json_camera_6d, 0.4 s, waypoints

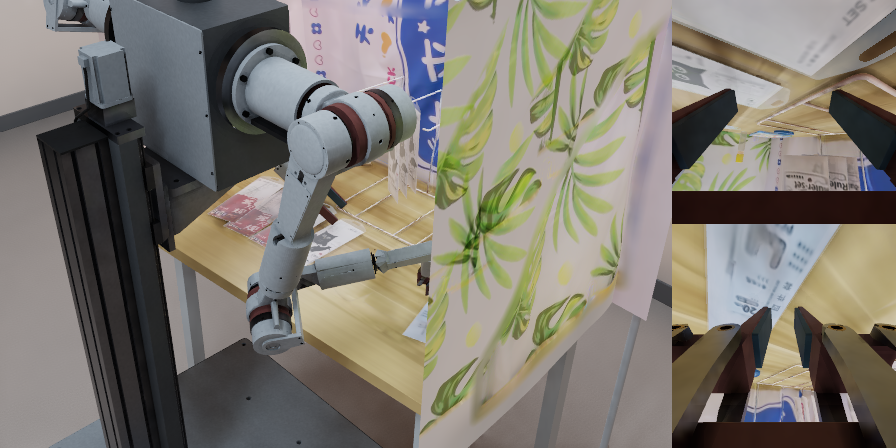R 204 134 1720, -2 43 90, -100 -9 1, 21. L 10 -23 2014, 71 69 15, 26 -45 85, 78. Camera 1104, 0 -84 -55
{"right": {"position": [0.204, 0.134, 1.720], "rotation": [-0.085, 0.900, -0.428, -0.996, -0.088, 0.015], "gripper": 0.021}, "left": {"position": [0.010, -0.023, 2.014], "rotation": [-0.657, 0.563, 0.501, 0.262, -0.454, 0.852], "gripper": 0.078}}

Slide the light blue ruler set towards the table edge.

{"right": {"position": [0.239, 0.142, 1.744], "rotation": [-0.229, 0.890, -0.394, -0.971, -0.183, 0.152], "gripper": 0.022}, "left": {"position": [0.010, -0.023, 2.014], "rotation": [-0.667, 0.558, 0.494, 0.258, -0.450, 0.855], "gripper": 0.078}}
